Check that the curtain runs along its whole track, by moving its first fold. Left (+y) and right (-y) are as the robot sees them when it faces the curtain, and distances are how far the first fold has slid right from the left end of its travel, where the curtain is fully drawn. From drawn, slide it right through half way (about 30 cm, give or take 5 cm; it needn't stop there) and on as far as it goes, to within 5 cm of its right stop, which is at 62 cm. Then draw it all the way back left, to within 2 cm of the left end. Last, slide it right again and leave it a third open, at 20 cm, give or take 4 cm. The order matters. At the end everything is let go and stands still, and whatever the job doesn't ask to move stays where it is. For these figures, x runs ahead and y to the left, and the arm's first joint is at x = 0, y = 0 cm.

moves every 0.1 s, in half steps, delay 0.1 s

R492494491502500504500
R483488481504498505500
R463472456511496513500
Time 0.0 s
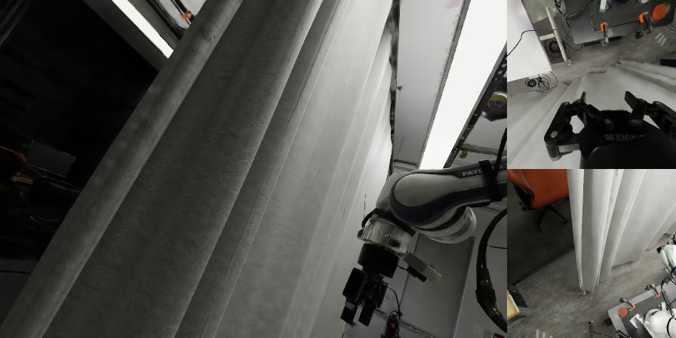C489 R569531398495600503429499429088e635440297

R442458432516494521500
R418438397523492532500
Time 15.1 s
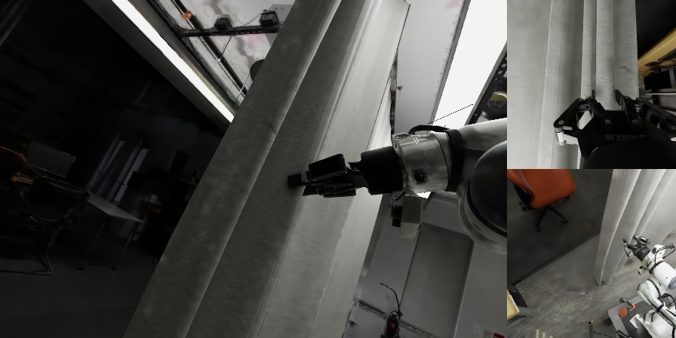C489 R510479368421544543452500412049e658452285

R503496506502498508490
R503496506502498508490
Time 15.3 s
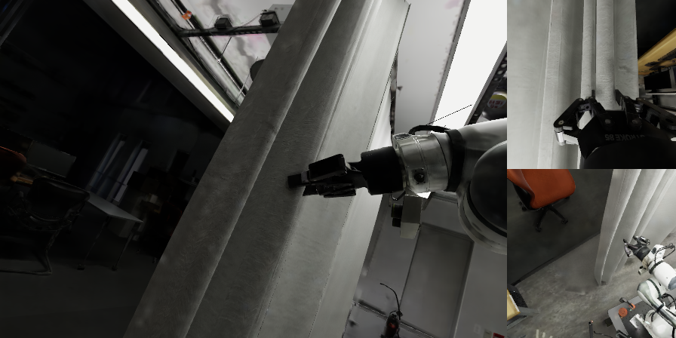C489 R510479368421544543452500412049e659452285

R502496504500498507490
R500496500
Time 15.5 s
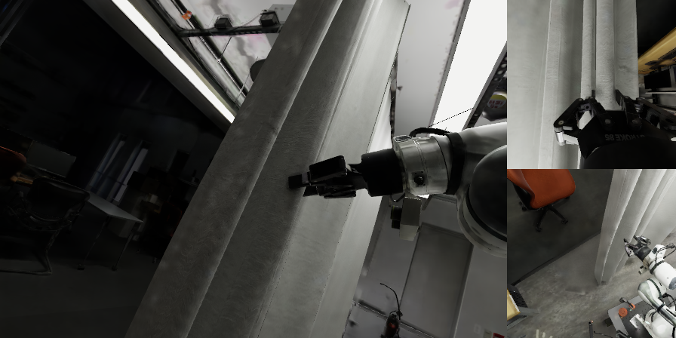C489 R511478369420542543452500412049e659452286

R498496496
R498496496
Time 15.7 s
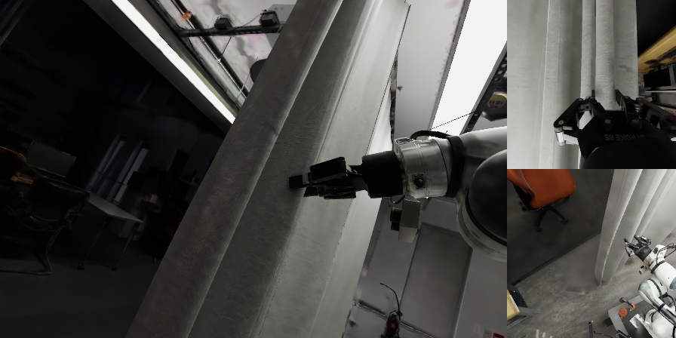C489 R511478369420541543453499412049e660452287

R499496495500500500539
R501496494500500500539
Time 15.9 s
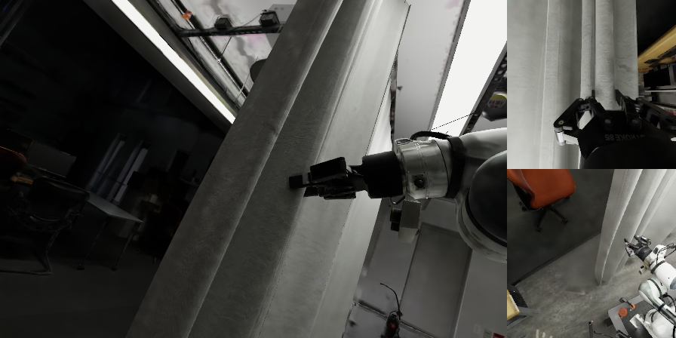C489 R511478369420541543453499412049e660452287

R504496493500500500539
R505506491499498497531
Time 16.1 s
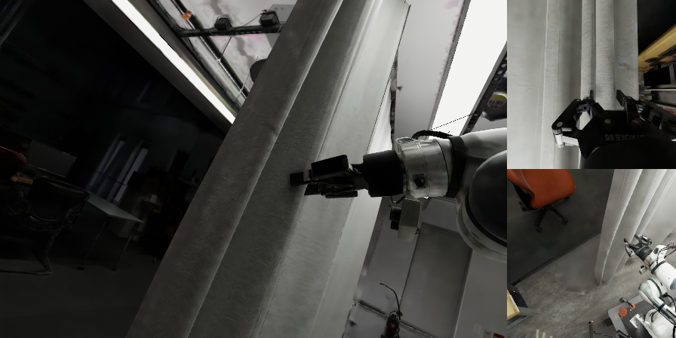C489 R511476369419539543452499412065e660452287

R516514484499498495522
R526518476497498494513
